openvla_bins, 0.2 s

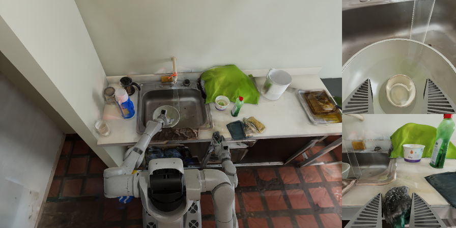R 362 181 1464, -3 -55 83, 100 -5 0, 64. L -40 33 1668, 16 -13 98, 97 19 -14, 118. Camera 1342, -2 -56 -83

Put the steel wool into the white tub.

128 129 127 129 128 128 141 125 126 105 131 129 128 255
